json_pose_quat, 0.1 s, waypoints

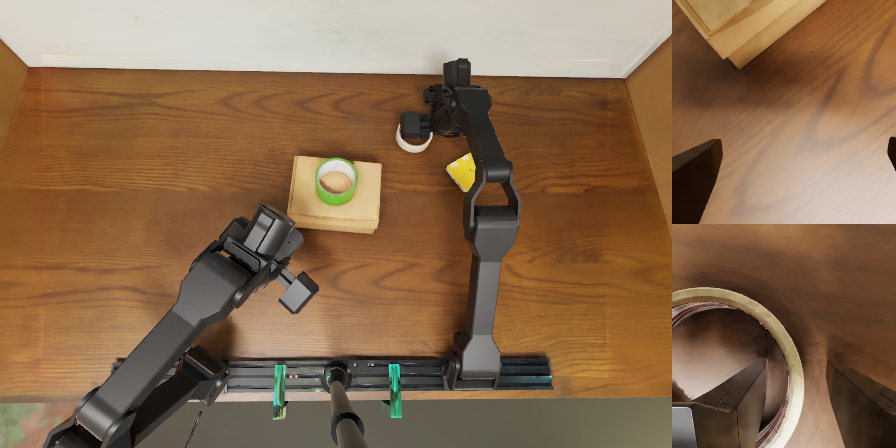R 573 -249 20, 34 3 -94, 6 -100 -1, 30. L 207 105 157, 34 -24 -91, -68 -73 -7, 86. Camera 23 38 895, 33 -5 -94, -2 -100 4
{"right": {"position": [0.573, -0.249, 0.020], "rotation": [0.009, -0.985, -0.030, -0.170], "gripper": 0.030}, "left": {"position": [0.207, 0.105, 0.157], "rotation": [0.047, 0.906, -0.367, 0.206], "gripper": 0.086}}

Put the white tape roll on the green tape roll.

{"right": {"position": [0.573, -0.249, 0.021], "rotation": [0.010, -0.984, -0.029, -0.173], "gripper": 0.000}, "left": {"rotation": [0.050, 0.907, -0.367, 0.199]}}
